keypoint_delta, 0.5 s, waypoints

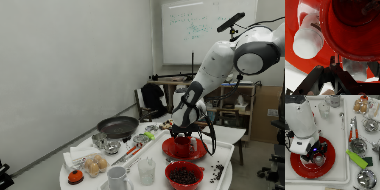R 197 558 1013, 3 96 27, -100 1 6, 52. Camera 607, -1 26 97, 100 5 0

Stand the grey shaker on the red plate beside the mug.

R511401469505500499496500500
